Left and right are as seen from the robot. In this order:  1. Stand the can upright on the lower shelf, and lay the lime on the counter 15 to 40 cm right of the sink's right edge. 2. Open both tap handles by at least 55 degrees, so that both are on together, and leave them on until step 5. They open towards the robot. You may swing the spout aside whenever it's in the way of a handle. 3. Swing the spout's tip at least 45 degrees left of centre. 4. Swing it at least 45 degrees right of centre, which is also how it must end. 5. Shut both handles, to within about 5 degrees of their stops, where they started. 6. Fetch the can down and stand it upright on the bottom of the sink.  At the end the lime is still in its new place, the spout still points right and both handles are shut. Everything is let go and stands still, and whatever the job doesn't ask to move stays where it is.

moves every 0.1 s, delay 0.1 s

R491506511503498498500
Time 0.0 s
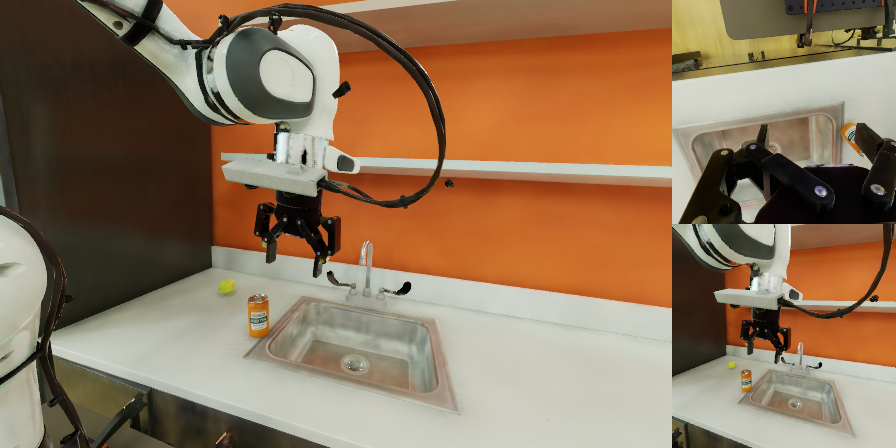C509 R486544349494599509407491536088e412452255

R482511522506495497500
R468520540511491494500
R455526553515489493500
R446530561519488493500
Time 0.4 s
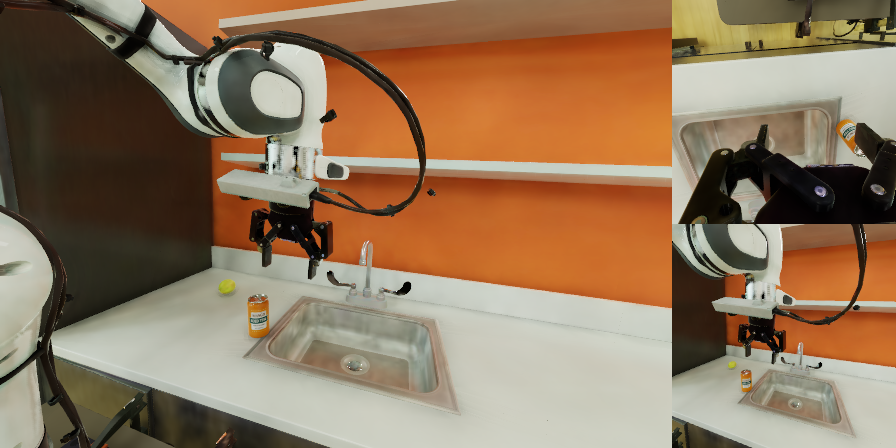C509 R480550358498599515404493528088e414452255

R442531564520488493500
R441532564521489493500
R442532564520490494500
R450539563518495495500
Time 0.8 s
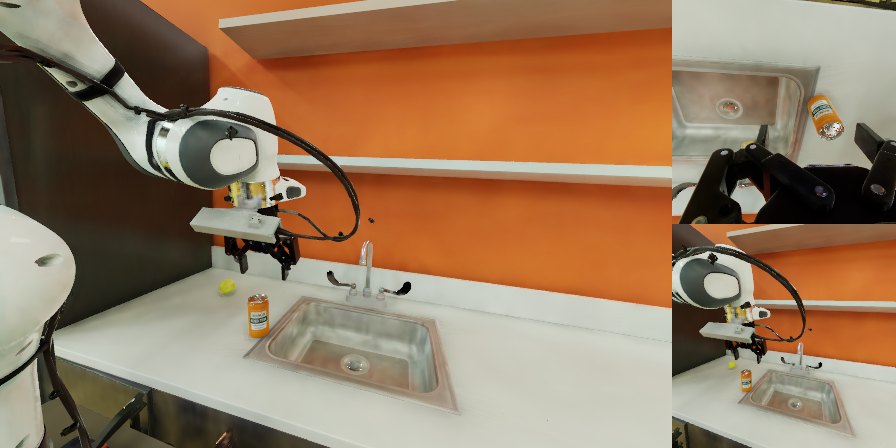C509 R463559378502593536401497513088e420450259

R458545562515500495500
R475549552509506496500
R489552543504510497500
R500539529501509498500
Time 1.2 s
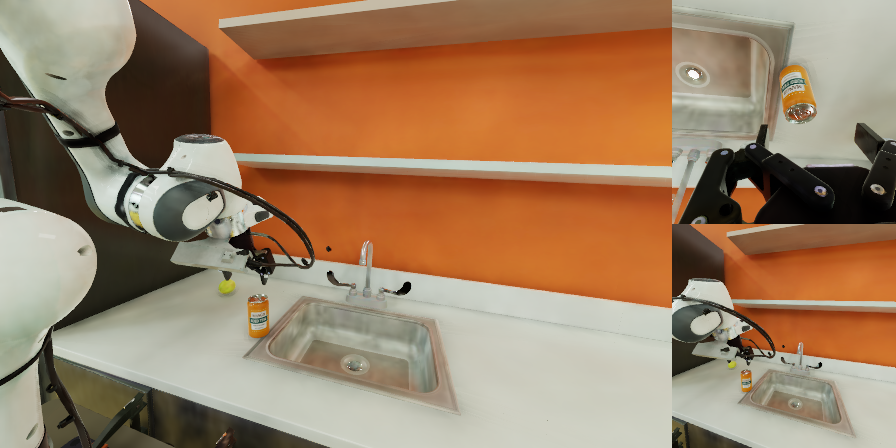C509 R452569392506587549401499513088e427445275

R505524520500507499500
R506510514500504499500
R504500511
R502496508
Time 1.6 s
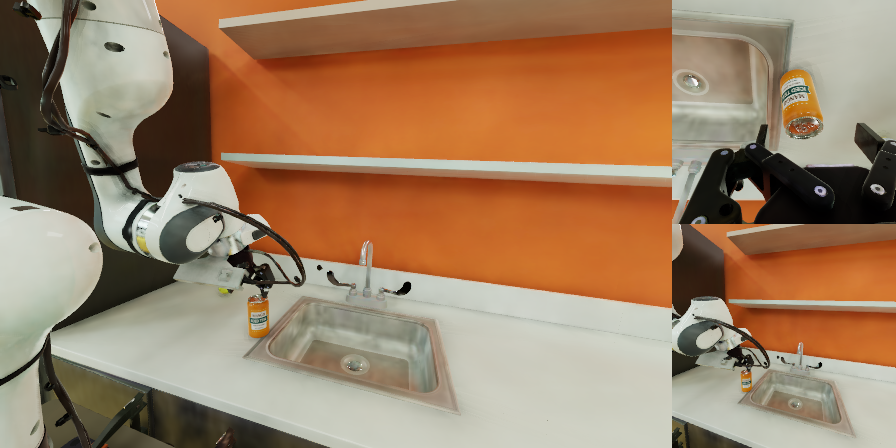C509 R452578396509587548402501518088e428443295

R501496506
R501498504
R501499502
hold
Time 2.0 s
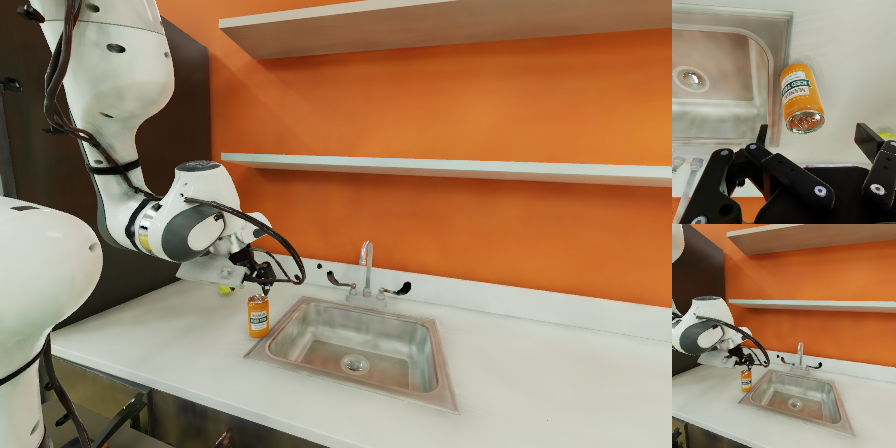C509 R453577398510587549402500520088e428443296

hold
hold
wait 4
R502513507500505500500
R504526515500509500500
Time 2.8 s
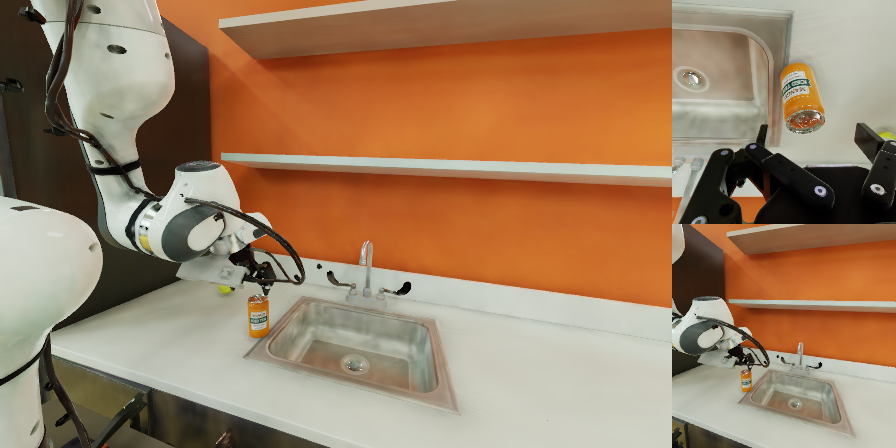C509 R453577399511586549402500521088e428443300

R506542523499512500500
R508555530499513500500
R508553529498511500500
R507549527498508499500
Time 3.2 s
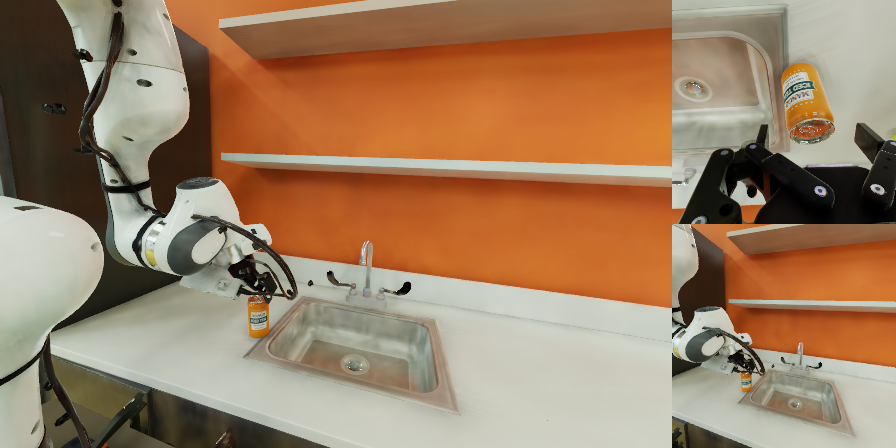C509 R454585403515586548405499532088e427446313

R505533519499505499460
R504518512500503499460
R502507507500501500460
R501500503500500500460
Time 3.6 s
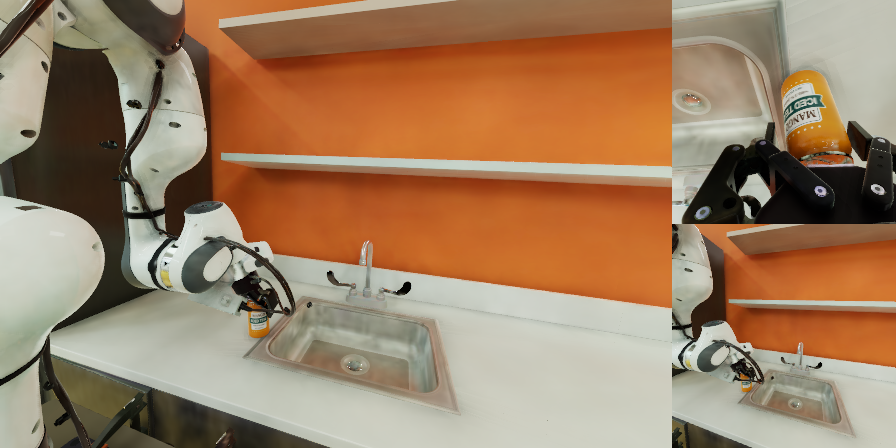C509 R456596409518587546407500537065e426452330

R501497502501500500460
R501497500500500500460
R501497500500500500460
R501497500500500500460
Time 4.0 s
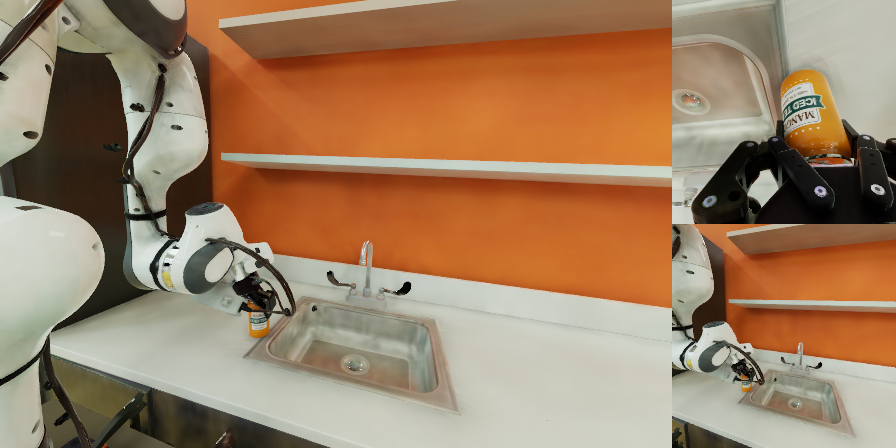C509 R456596409518587546407500537058e426452330

R500483500500497500490
R500469500500494500490
R500457500500491500490
R499448498500488500490
R499458495500490500490
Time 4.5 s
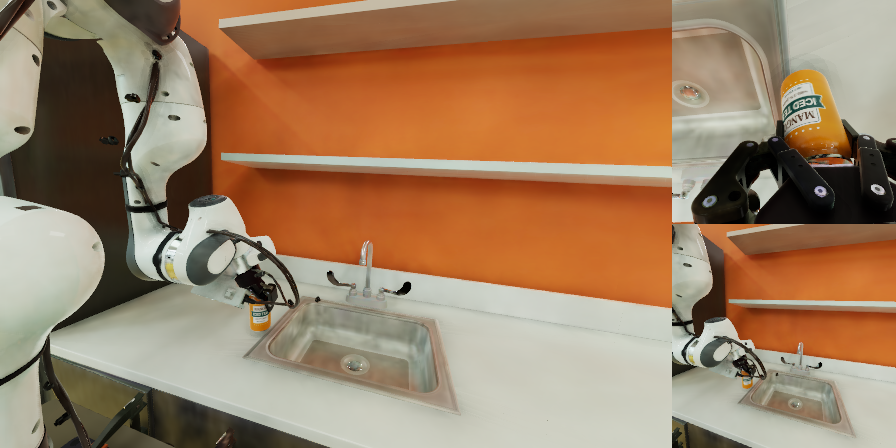C509 R456589411516587547406499533058e426449324

R499471491500493500490
R499485489499495499490
R498495489498496499490
R499498491498496499490
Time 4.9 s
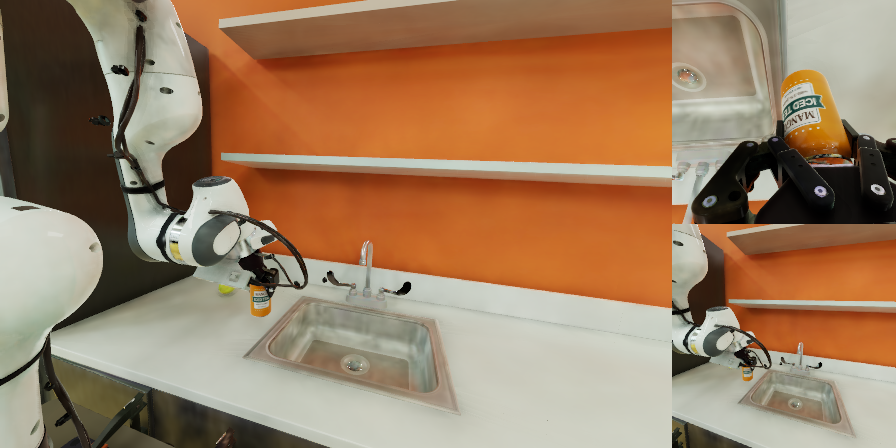C509 R456582411514586549405499530058e427446315

R500498493498497499490
R501497495
R501496496
R502497498
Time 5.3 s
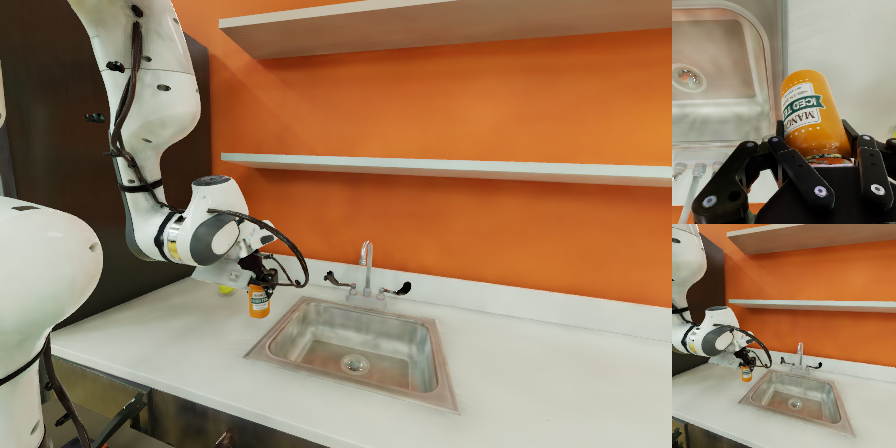C509 R455582409514587548404500528058e427446314

R501498499
hold
hold
hold
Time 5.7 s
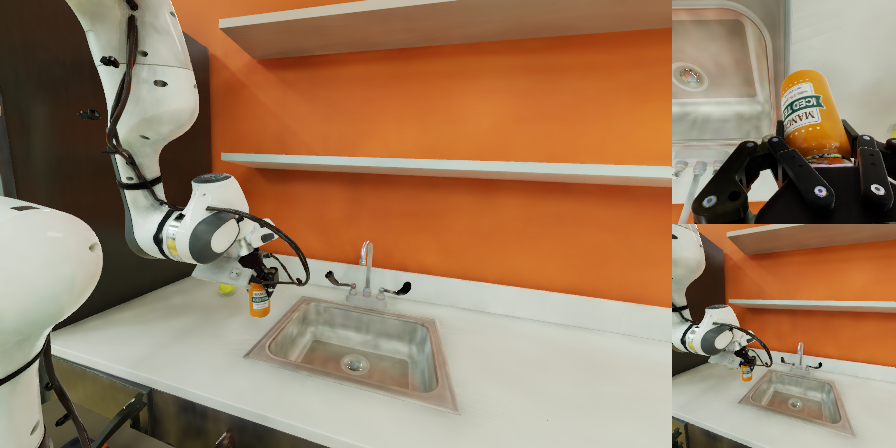C509 R456581409514587548404500527058e427445312

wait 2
R499501501
R499501501
R499501501
R499501501
R500488505500498500490
R501474509500496500490
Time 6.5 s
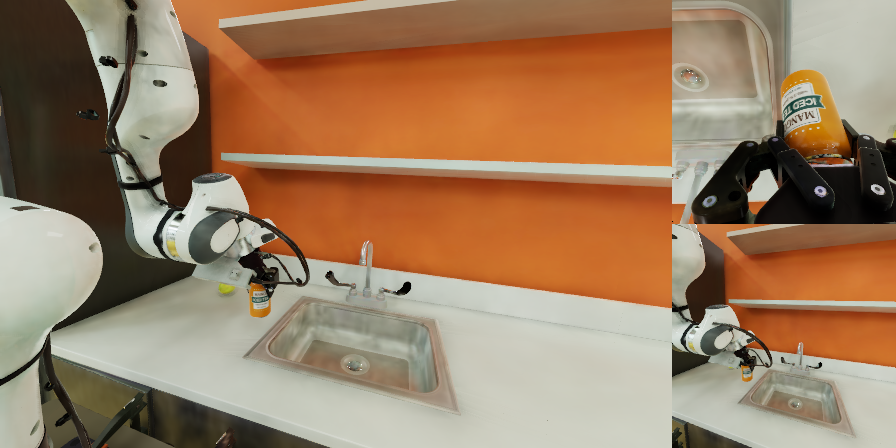C509 R456581409514587547404500527058e427445310

R504450516501494500490
R506430521501493500490
R509415522502494500490
R511408521502494500490
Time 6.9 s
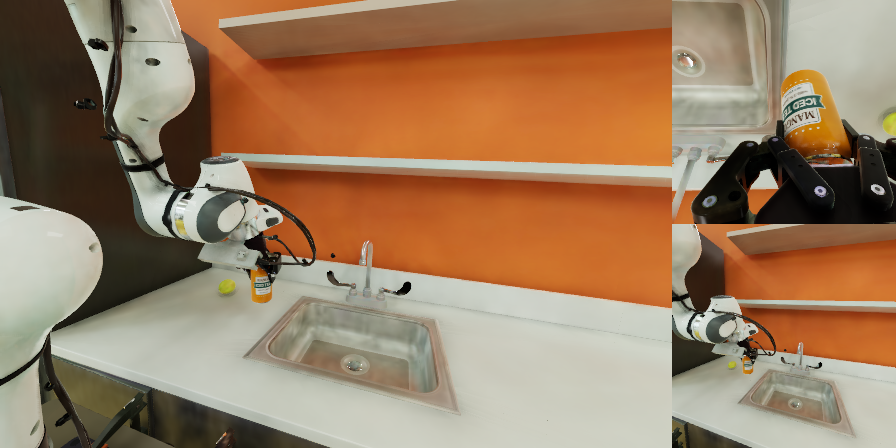C509 R456567415510587548402499522058e427443300

R512407519501496499490
R513409518501497498490
R514411519501498497490
R515413519501499497490
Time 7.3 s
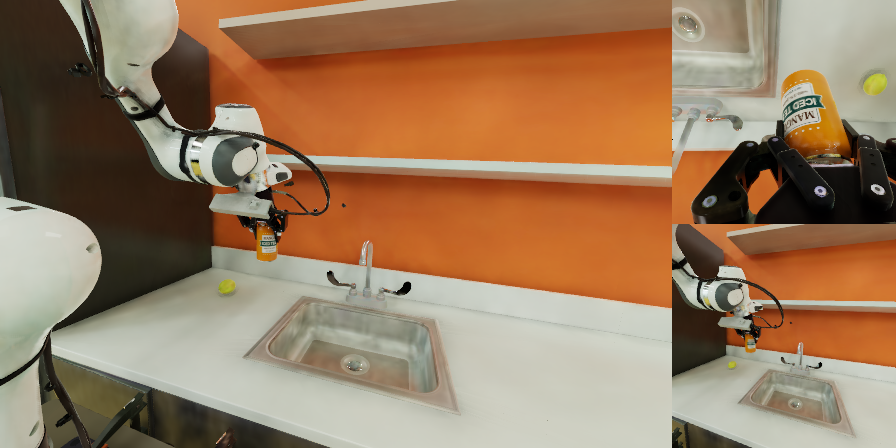C509 R457539421506586550402497518058e427443284

R516415520500500496490
R517415520500501496490
R517415520500502496490
R518415521501503496490
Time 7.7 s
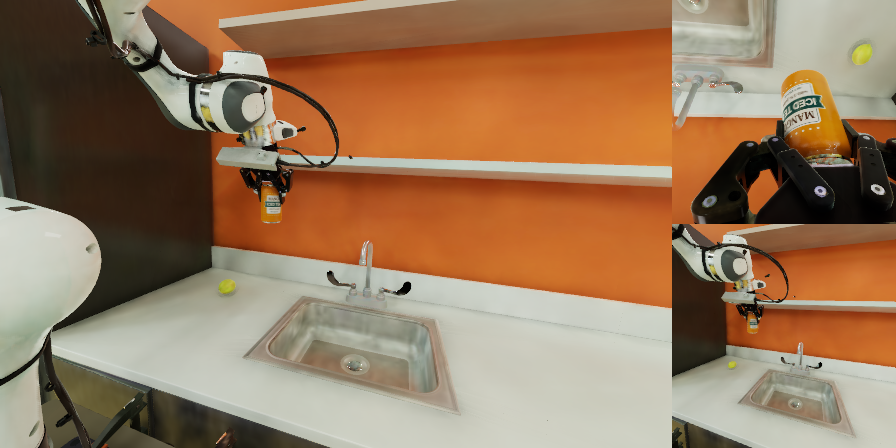C509 R458516425505585552401497516058e426444279

R518415521501504496490
R518416521501505496490
R518416522501506496490
R519417525501506497490
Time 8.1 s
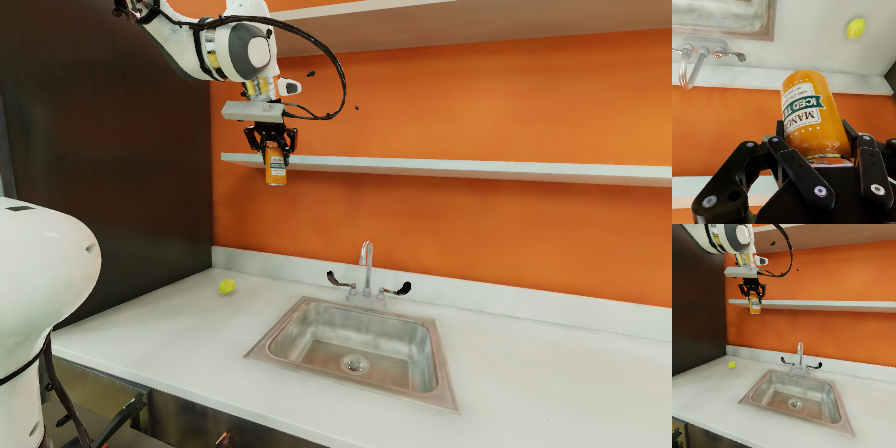C509 R460486429506583555401498515058e426444279

R522421534501507497490
R524426542500508498490
R526444559500509498490
R528460572500510499490
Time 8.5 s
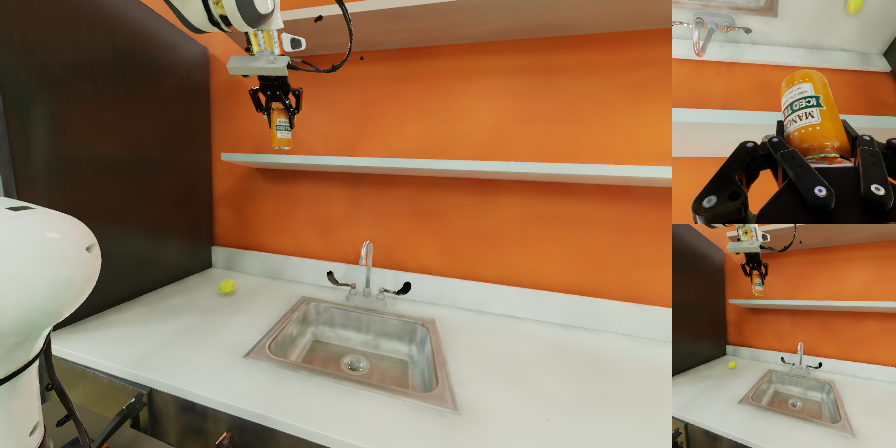C509 R463462435509582557401499517058e426443288

R530482583499510499490
R533497587498510499490
R534508584497510500490
R534513579496510500490
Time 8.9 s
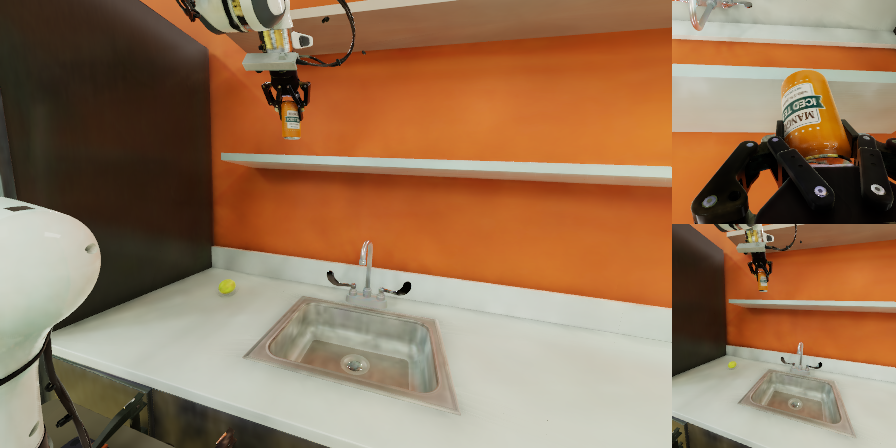C509 R467458455511582556402499521058e427445308

R529521560492509501490
R523528542489508502490
R519529527490507501490
R516526518492507501490
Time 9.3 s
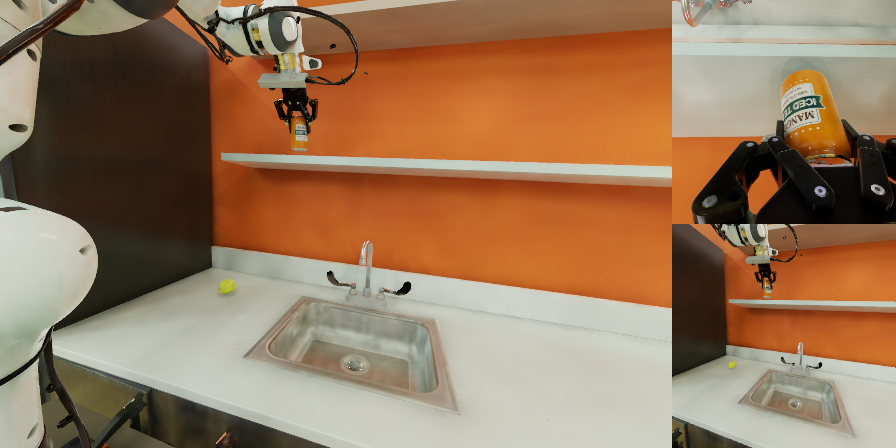C509 R471465466511587549403499524058e429450326

R515517513495507500490
R514509509498506500490
R514505507499506500490
R514505506499506500490
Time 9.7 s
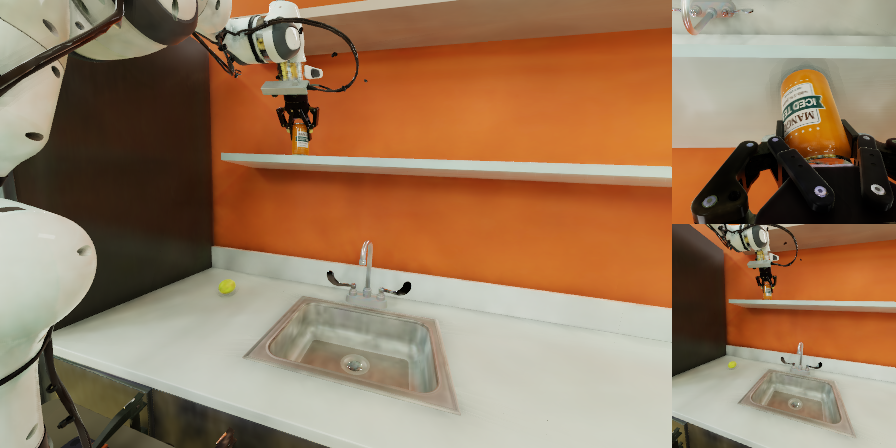C509 R471469469511589544403499524058e430454333

R514505506499506500490
R514505507500506499490
R512505507500505499490
R508505505500503499490
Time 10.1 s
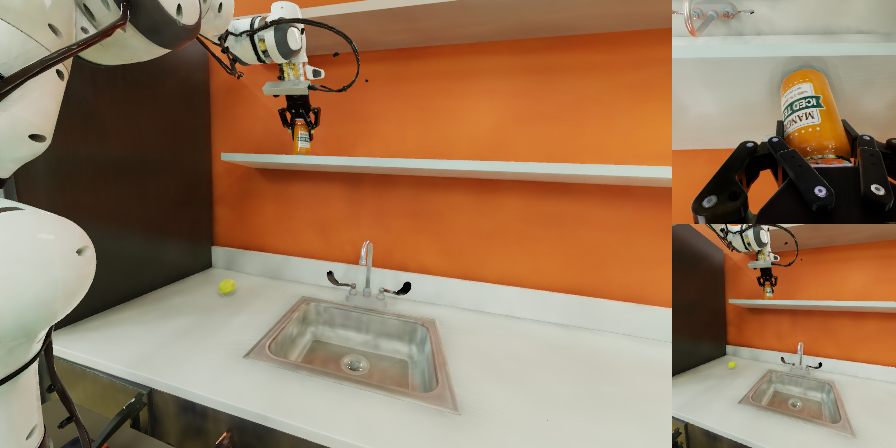C509 R473469469511589544404499527058e430454334

R506505503
R504505501
R502504499
R502504499
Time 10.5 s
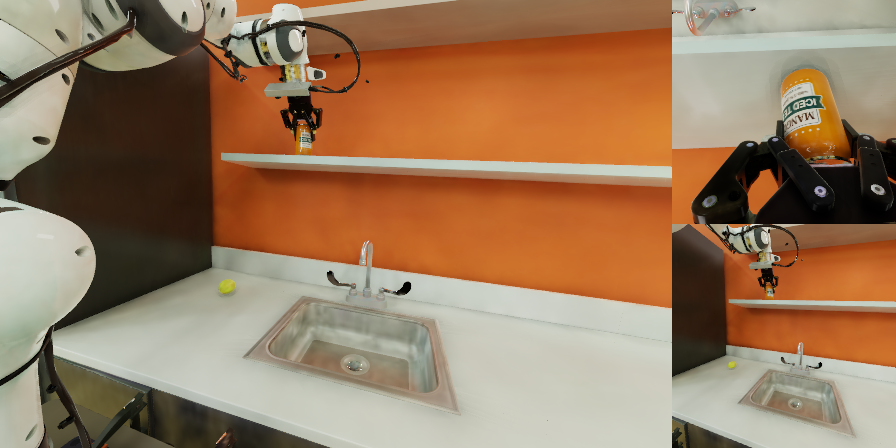C509 R474469470513589544404499529058e431455335

R501504498
R501504498
R501504498
R501504498
R501504498
R501504498
R501504498
R501504498
R500504498
R499504498
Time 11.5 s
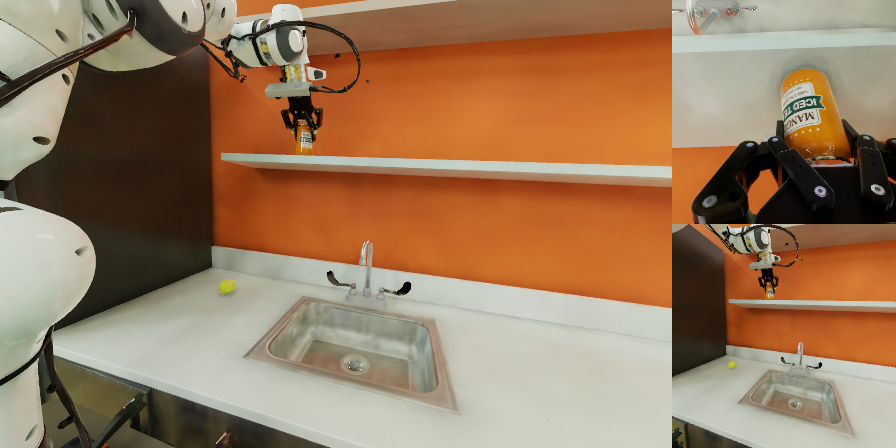C509 R475469471513589544404500529058e431455335

R499504498
R499504498499500500531
R499504498499500500531
R499503498499500500531
R497497499500500501522
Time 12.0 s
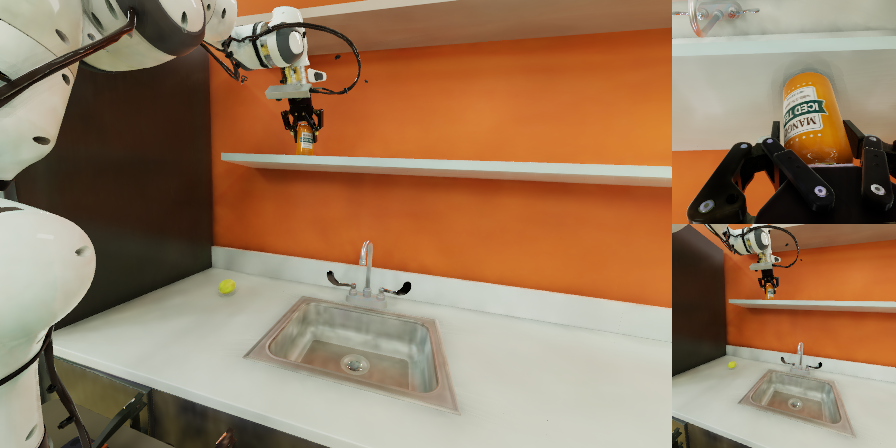C509 R476472470514590542404501530075e431455335

R492489486501500501513
R487488472
R479485448
R472481429503500501500
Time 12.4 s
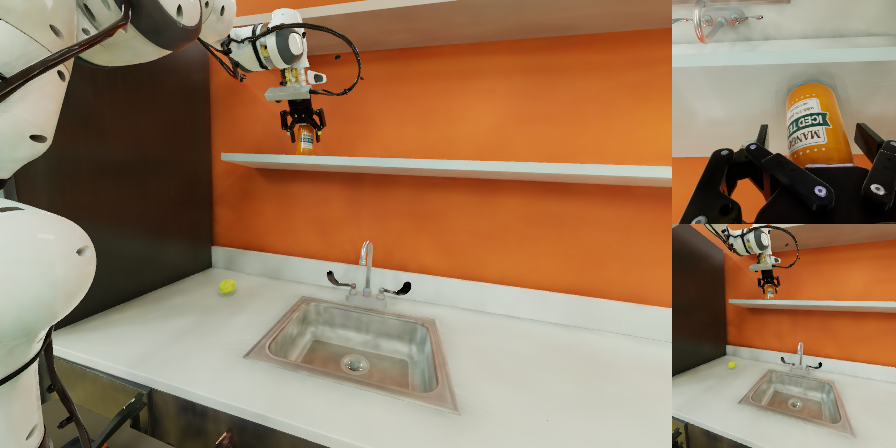C509 R475473467515590541405502530088e430453331

R460494420502499502500
R449510418502498503500
R443537440500497504500
R441557462500496503500
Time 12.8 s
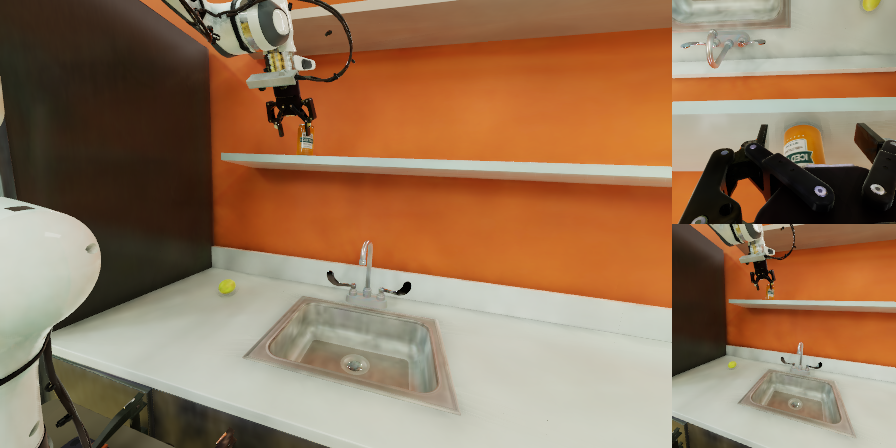C509 R465474446514591539404502529088e426445310

R444569483499496503500
R448573496499497502500
R452571503499498502500
R454567506499498502500
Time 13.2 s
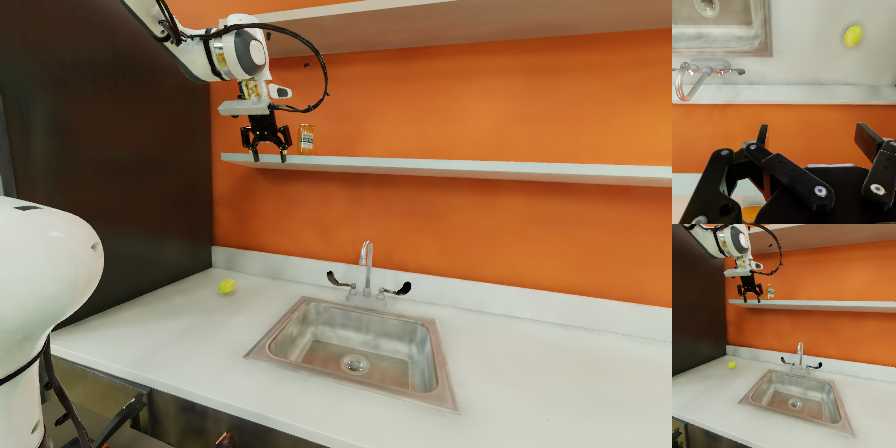C509 R450496443511593536403502525088e425443301

R456564509499498502500
R457563512499498502500
R457563514499499502500
R458563516499499502500
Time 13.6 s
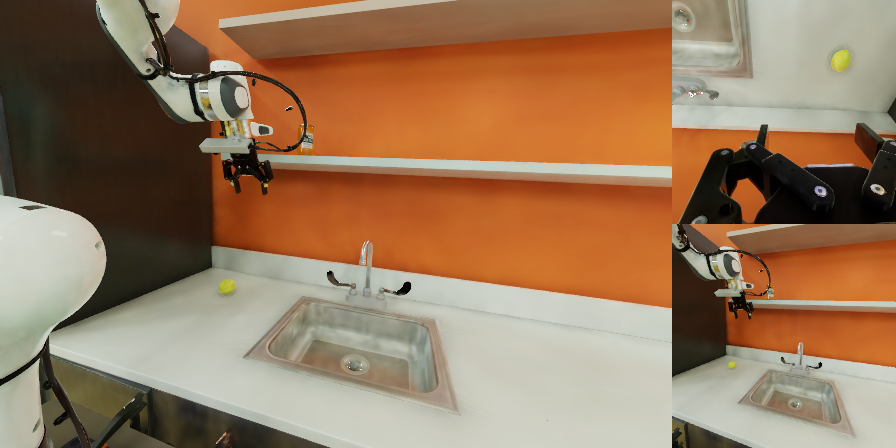C509 R436521443508595531402502521088e423443304

R458563518499499502500
R458563519499499502500
R458564521499499502500
R458565522499500502500
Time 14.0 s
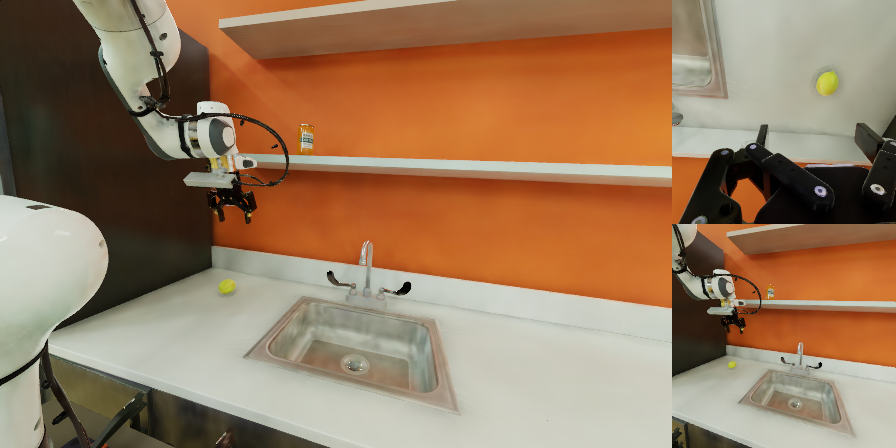C509 R423545445506596527401502517088e421446314

R460566525499500502500
R463568529499500502500
R472568537
R481568546500501501500
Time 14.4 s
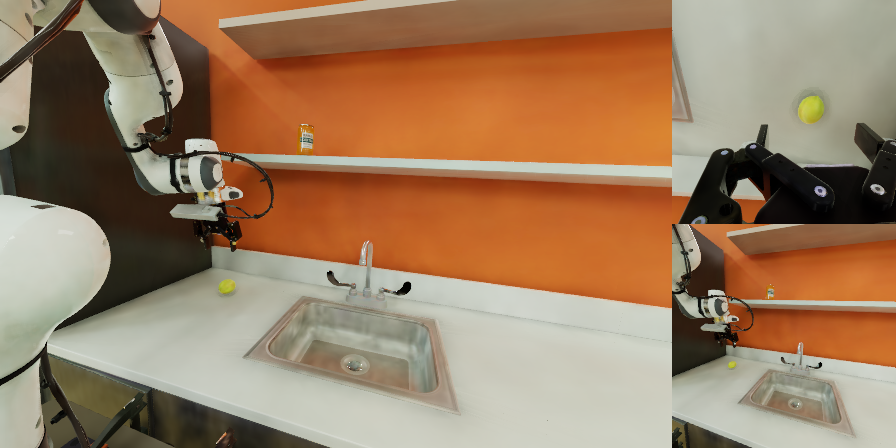C509 R409572447504597523401501514088e417452330

R491556550
R498546552
R501524544503502501500
R502507536503503502500
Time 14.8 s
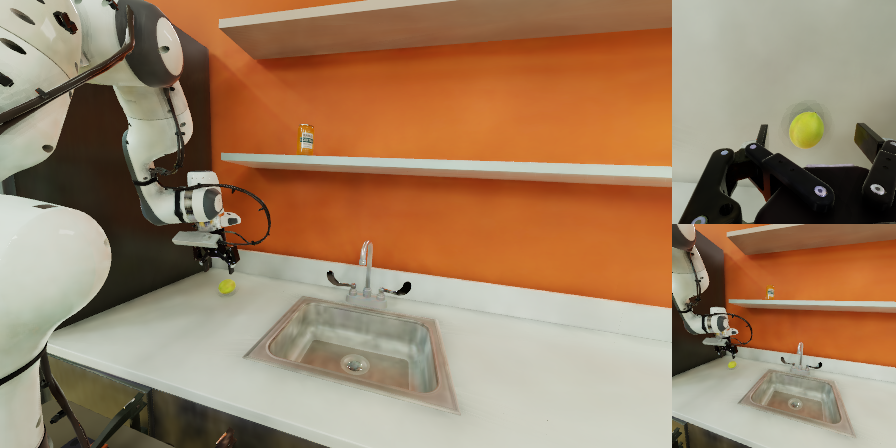C509 R407589453504598521401502513088e415460343

R502494528503503502500
R502487523503502502500
R500486519503502502500
R500487517503502502500
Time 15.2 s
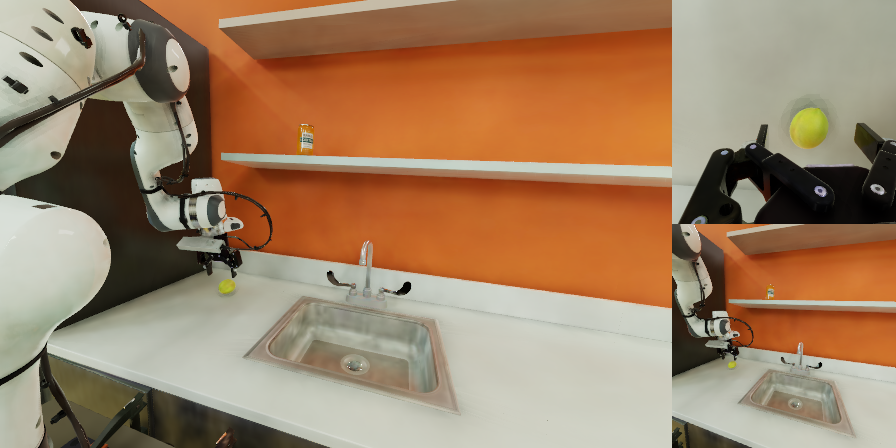C509 R408591458504597522401501513088e415464347

R500491513502502501500
R499495508
R499499503
R498502500
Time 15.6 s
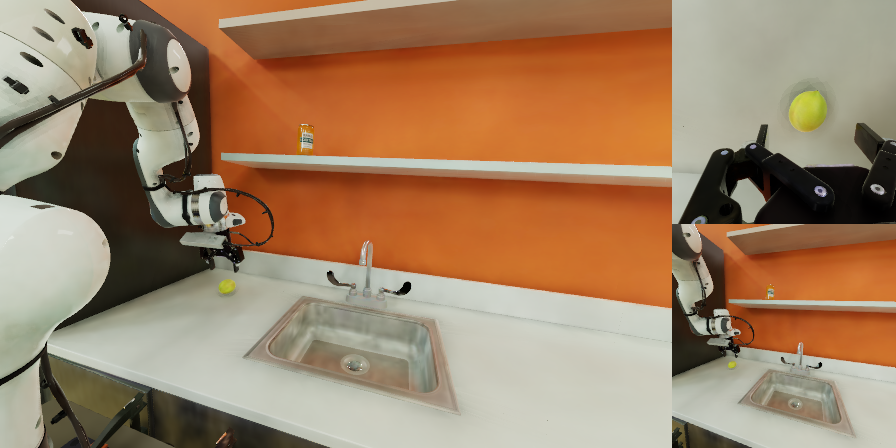C509 R408588462504597525401501514088e415464347

R499502499
hold
hold
hold
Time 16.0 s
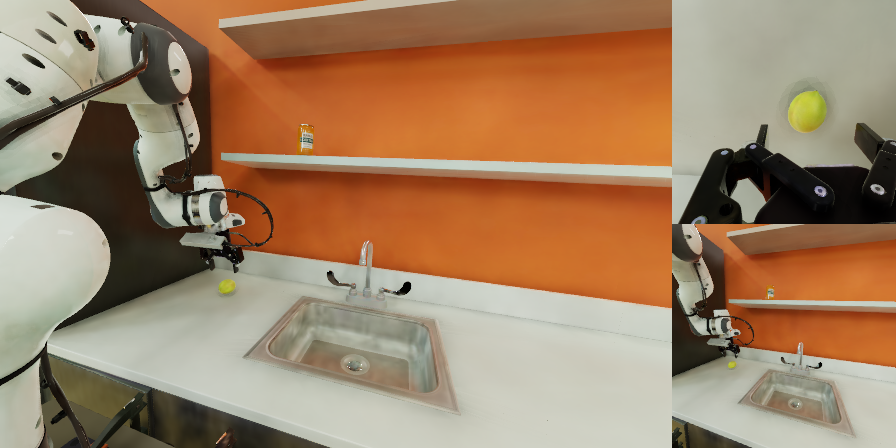C509 R408589462504597524401500515088e415464348

hold
R499512504
R498525509
R498541514
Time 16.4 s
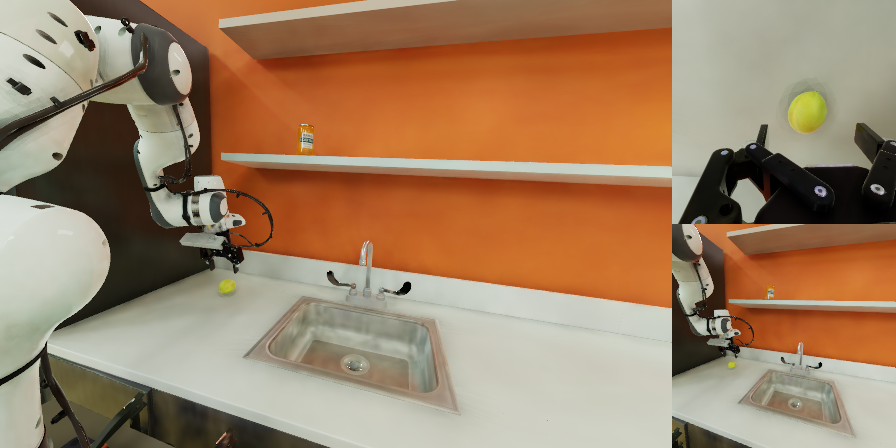C509 R408591462504597523401500515088e415466350

R497551520
R497548521
R498542520
R499526516503499501460
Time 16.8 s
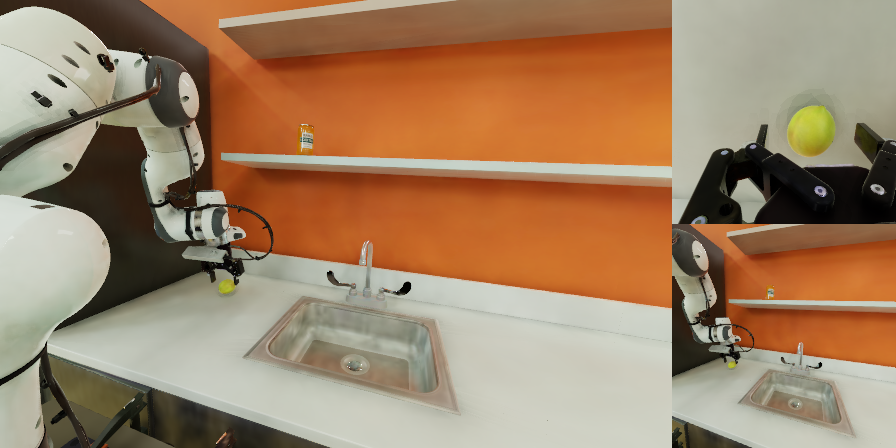C509 R407603464504598521401501515088e414472355

R500512513503499501460
R501502510503499501460
R500498507502499500460
R500498505502499500460
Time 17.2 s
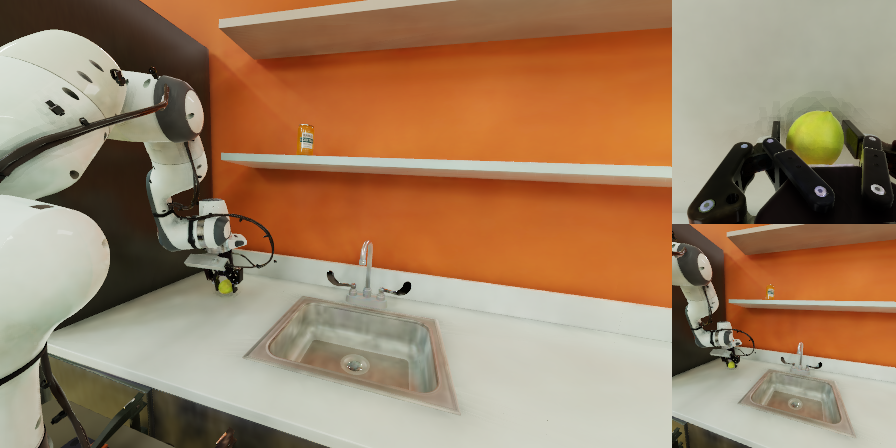C509 R407608467504597522401500516056e414477359

R499499503502499500460
R500500502501499500460
R500500501501499500460
R502491500501499500460
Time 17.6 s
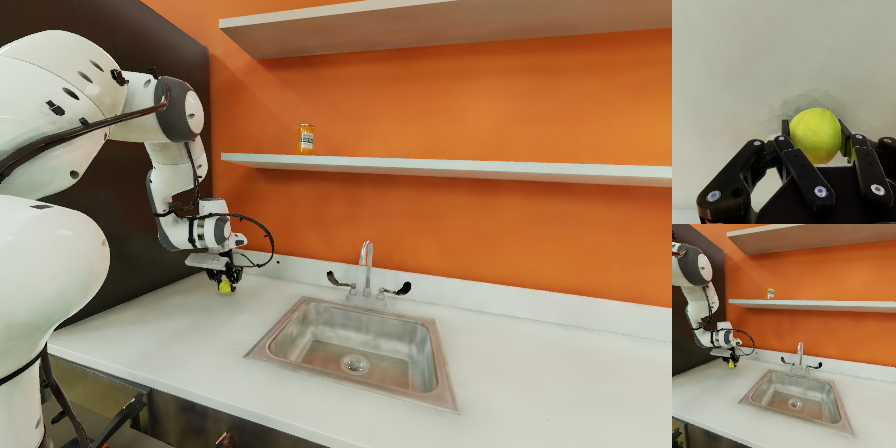C509 R407608468503597523401500515048e414477359

R504482498
R507468495
R509455492
R510452488
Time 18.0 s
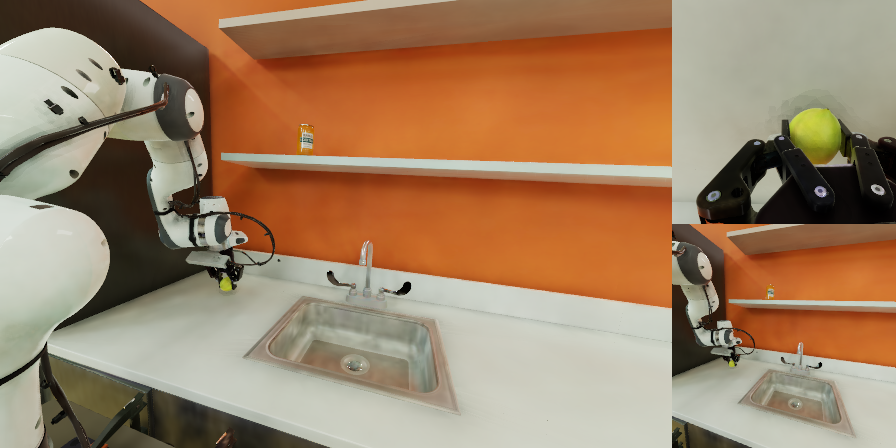C509 R408603470503597525401499515048e415475357

R510454483
R507467482497499500490
R504480482497499500490
R502490483497499500490
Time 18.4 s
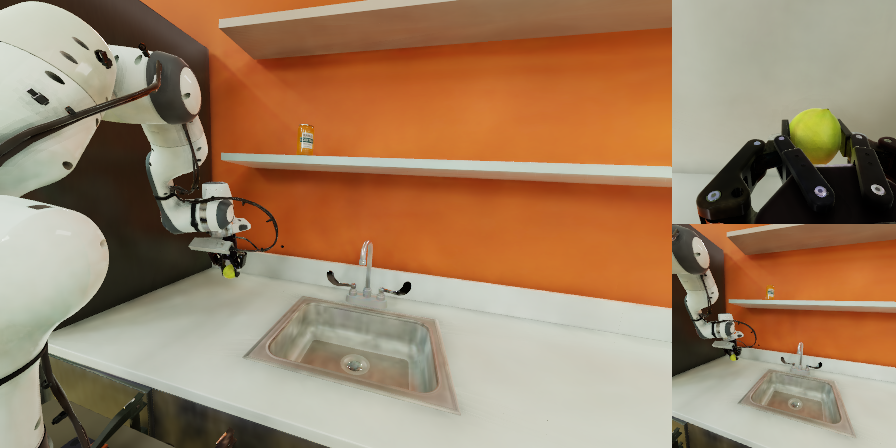C509 R410593469503596526401499515048e416470354

R501496485497499500490
R501496487497499500490
R501495488
R501494490
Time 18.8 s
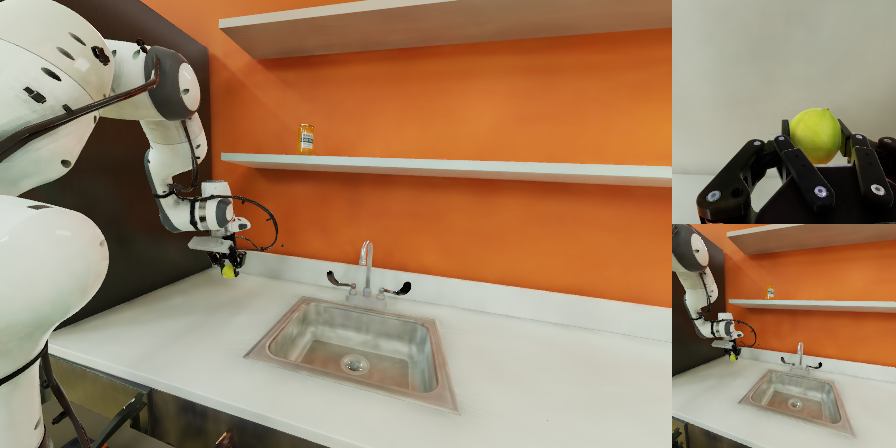C509 R410593468503597525401499515048e416469352

R501494493
R501496495
R501499498
hold
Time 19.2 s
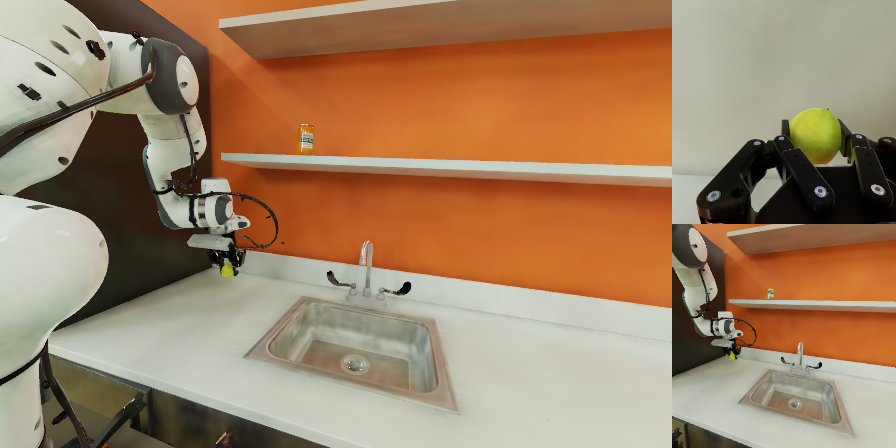C509 R410591465503597523401500514048e416467351

R500502501
R500502502
R499501502
R500501503
R500501503
R500501503
R500501503
R500501503
R512501495500502500490
R524500486499504500490
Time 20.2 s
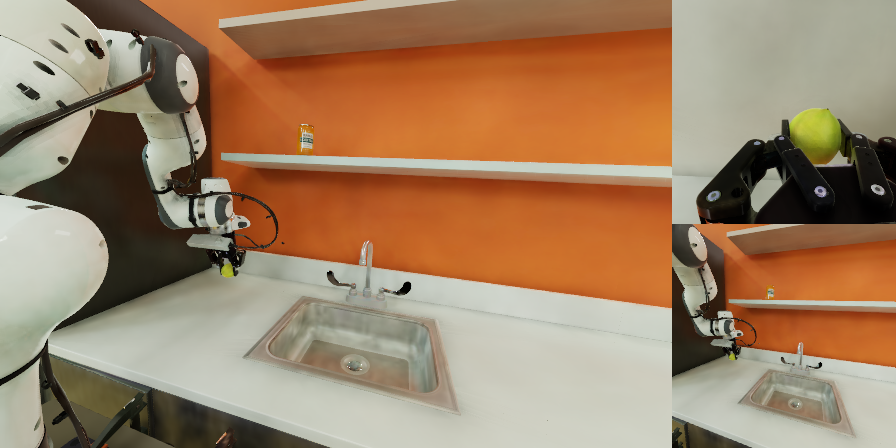C509 R411591465503597523401500515048e417467350

R545499472499507500490
R560497459498509501490
R570493450498511501490
R574490445498512501490
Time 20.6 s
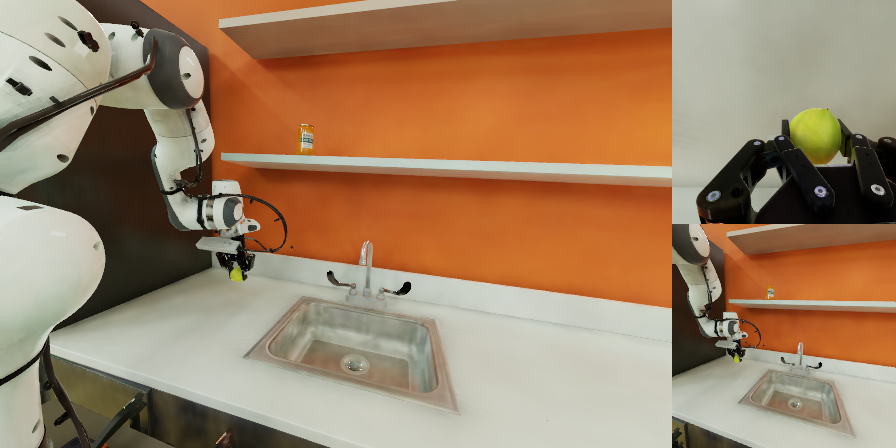C509 R423593459504598520402499522048e421465348

R573488442499512501490
R571488442499512501490
R570489441499512501490
R569490442499512501490
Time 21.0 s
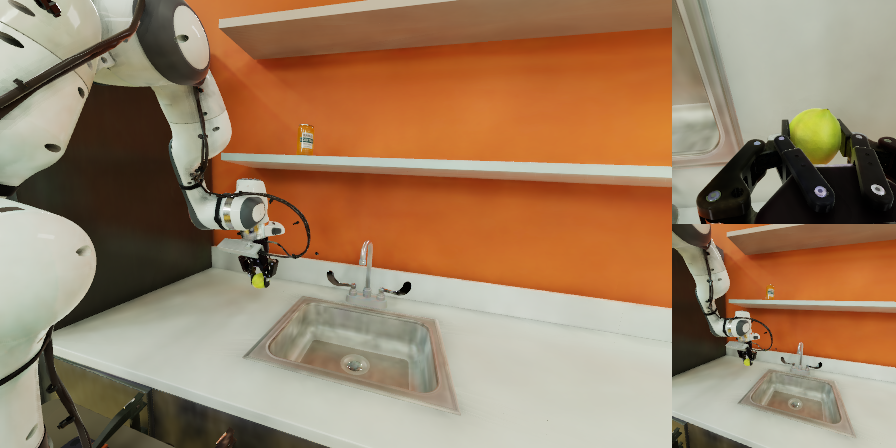C509 R450591442505599515407499536048e428458340

R569491444499512501490
R569491445499511501490
R569492446499511500490
R569492446499511500490
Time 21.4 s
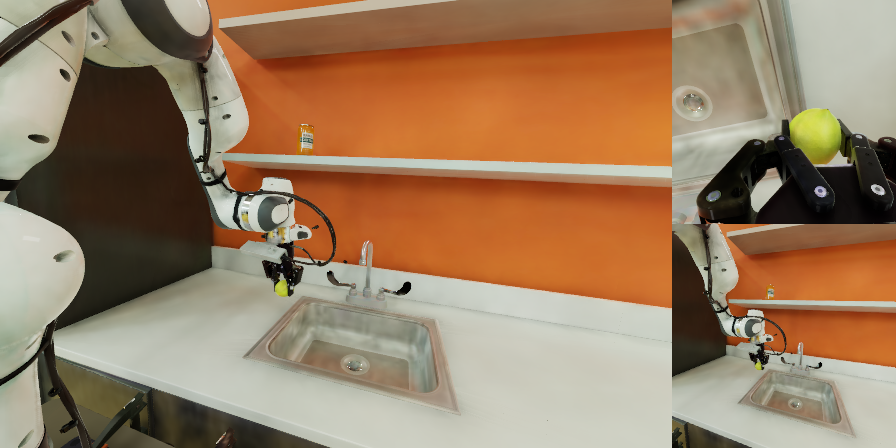C509 R470590428505599513411499546048e433455334

R569492447499511500490
R568492448499510501490
R569493449499509501490
R569493450499509500490
